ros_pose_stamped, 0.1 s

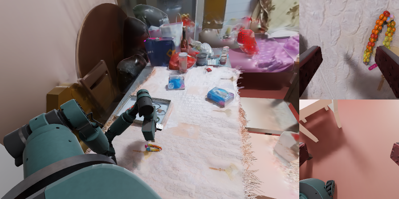R 353 -413 39, 64 1 -77, -1 -100 -3, 86. L 425 454 58, 4 4 -100, -74 -67 -6, 54. Base. Head 52 42. Camera 189 40 668, 42 67 -62, 76 -62 -16
right_pose: {position: {x: 0.3531, y: -0.4127, z: 0.0394}, orientation: {x: -0.941, y: 0.011, z: -0.339, w: 0.010}}
right_gripper: {position: 0.0860}
left_pose: {position: {x: 0.4254, y: 0.4535, z: 0.0578}, orientation: {x: -0.912, y: 0.408, z: -0.011, w: 0.026}}
left_gripper: {position: 0.0536}
base: {forward: 0.0000, left: 0.0000, turn_left: 0.000}
head: {pan: 0.910, tilt: 0.740}

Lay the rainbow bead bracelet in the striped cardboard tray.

right_pose: {position: {x: 0.3532, y: -0.4127, z: 0.0394}, orientation: {x: -0.941, y: 0.011, z: -0.339, w: 0.010}}
left_pose: {position: {x: 0.3918, y: 0.4288, z: 0.0460}, orientation: {x: -0.887, y: 0.462, z: -0.005, w: -0.002}}
left_gripper: {position: 0.0541}
base: {forward: 0.0000, left: 0.0000, turn_left: 0.001}
head: {pan: 0.909, tilt: 0.741}
